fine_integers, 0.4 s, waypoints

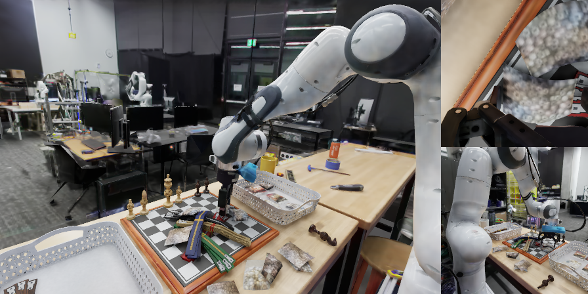R 548 -13 27, -3 3 -100, -56 83 4, 84. Camera 58 498 443, 70 -67 -24, -68 -73 6
54771,-1260,2724,9181,-29801,-543,8360

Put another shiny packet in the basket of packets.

55093,-1382,2348,9375,-29939,-186,8327
